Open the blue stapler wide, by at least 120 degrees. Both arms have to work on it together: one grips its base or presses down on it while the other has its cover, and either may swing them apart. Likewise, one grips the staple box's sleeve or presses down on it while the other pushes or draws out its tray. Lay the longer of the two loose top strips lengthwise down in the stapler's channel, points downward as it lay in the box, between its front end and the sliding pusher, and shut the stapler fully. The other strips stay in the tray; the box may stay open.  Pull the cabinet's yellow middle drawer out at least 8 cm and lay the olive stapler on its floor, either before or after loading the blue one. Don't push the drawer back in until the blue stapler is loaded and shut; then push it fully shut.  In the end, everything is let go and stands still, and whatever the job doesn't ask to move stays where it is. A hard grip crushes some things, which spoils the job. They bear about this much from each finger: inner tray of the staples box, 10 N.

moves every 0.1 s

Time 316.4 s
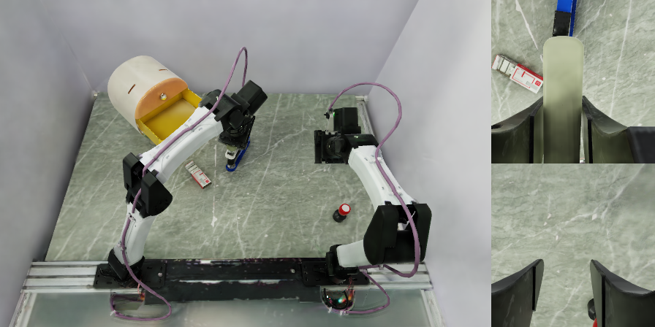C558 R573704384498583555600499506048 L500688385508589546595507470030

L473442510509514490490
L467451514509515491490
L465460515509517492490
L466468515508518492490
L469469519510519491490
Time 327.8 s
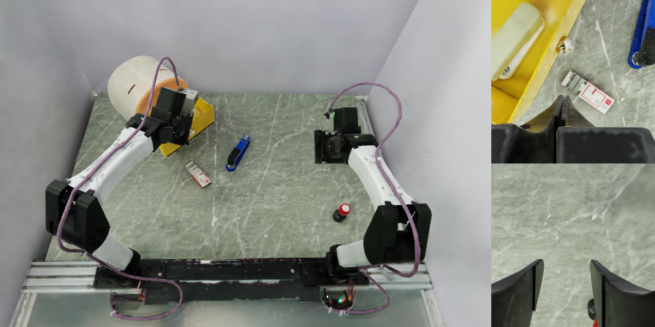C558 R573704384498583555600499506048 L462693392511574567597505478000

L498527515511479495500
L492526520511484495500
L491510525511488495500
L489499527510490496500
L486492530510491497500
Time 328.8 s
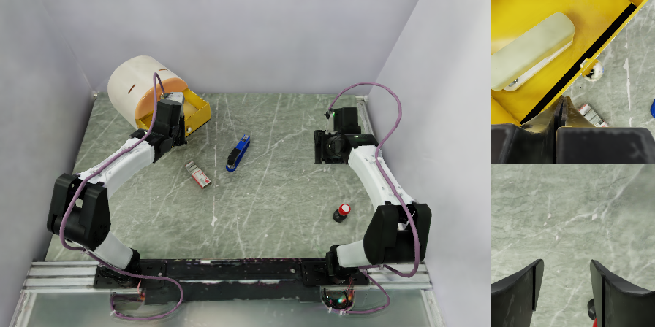C558 R573704384498583555600499506048 L452701403496561579600502503000

L462498542518477502500
L463496540518478502500
L469495534516481502500
L473494530515483501500
L476494526513485501500
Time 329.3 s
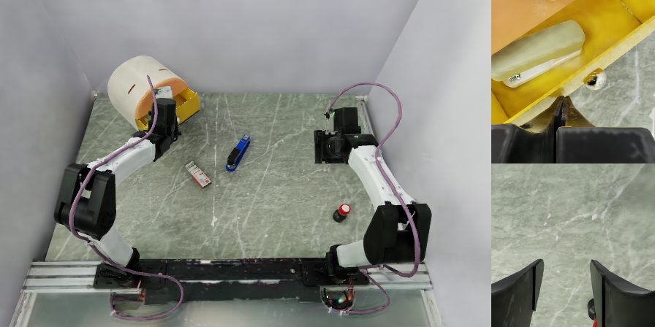C558 R573704384498583555600499506048 L442701413481550585598504520000

L478495523512486501500
L482496518509489500500
L484496515508490500500
L486497514507491500500
L486498513507491500500
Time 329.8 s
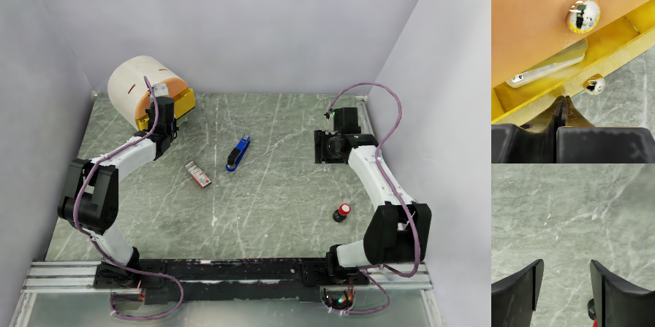C558 R573704384498583555600499506048 L438700418472542586596504529000

L486499513506491500500
L486499513506491500500
L485499513506491501500
L487498512505492500500
L489497510505494500500
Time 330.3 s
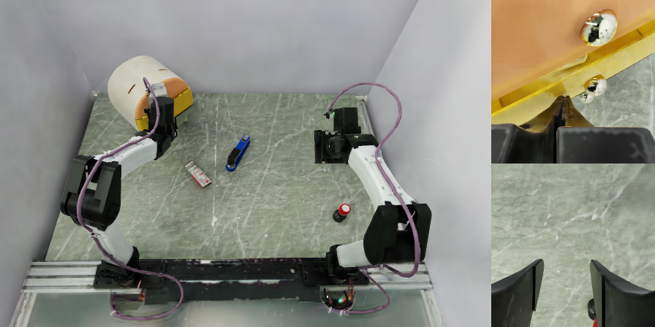C558 R573704384498583555600499506048 L435701420468539586594504533000

L492496509504495500500
L493496508504495500500
L493497508504495500500
L494497508504495500500
L495497507503496500500
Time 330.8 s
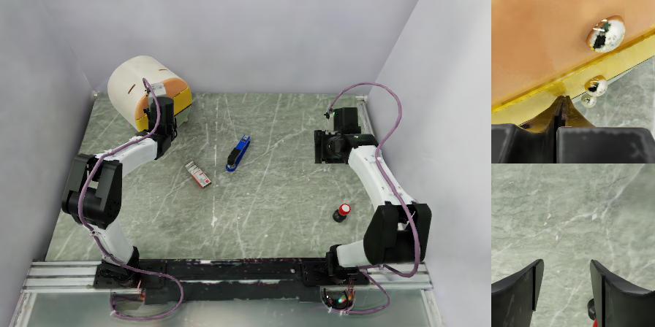C558 R573704384498583555600499506048 L434701421466538586593504536000

L496495505502497499500
L498493504
L499492504
L500493503
L500494503
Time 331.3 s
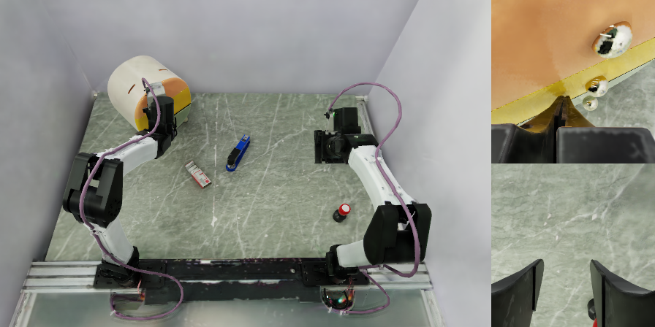C558 R573704384498583555600499506048 L433701421464538585593503537000

L500495502
L500497501
L500498501
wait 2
L506498492
L512497484
L511497484
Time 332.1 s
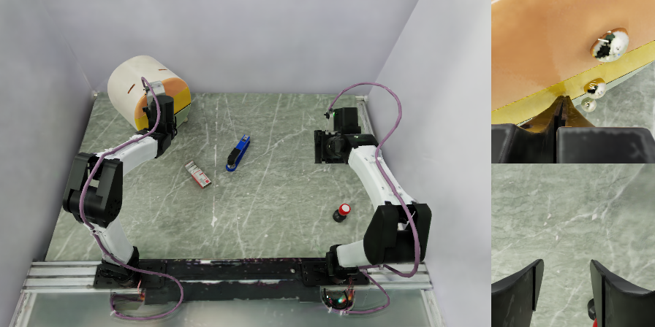C558 R573704384498583555600499506048 L433700422463537585592502539000

L513497478
L516500474
L518505471
L515509475497502501500
L512512477496502501536
